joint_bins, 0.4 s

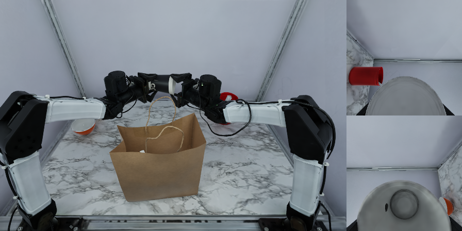R joints 41 112 81 30 -3 91, 448 0 292, 72 69 0, -1 0 -100, 88. L joints -30 106 73 32 14 -92, 469 78 291, 72 -69 0, 2 1 100, 69. Camera -176 7 647, 77 -1 -64, 0 -100 2

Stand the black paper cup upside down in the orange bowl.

128 127 128 127 127 128 237 128 128 128 128 128 128 206
